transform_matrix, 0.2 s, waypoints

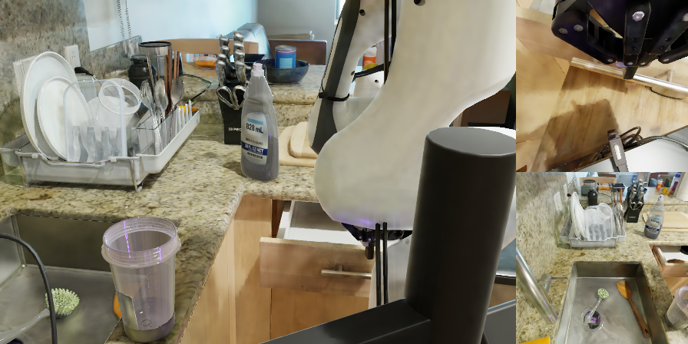R 284 -169 138, -6 0 -100, -34 -94 2, 0. Camera -348 383 644, 83 -41 -39, -44 -90 0
matrix: 0.939 -0.338 -0.059 0.284 -0.338 -0.941 0.003 -0.169 -0.057 0.017 -0.998 0.138; gripper: 0.000

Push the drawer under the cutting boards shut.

matrix: 0.890 -0.455 -0.010 0.271 -0.455 -0.890 0.005 -0.166 -0.011 0.000 -1.000 0.129
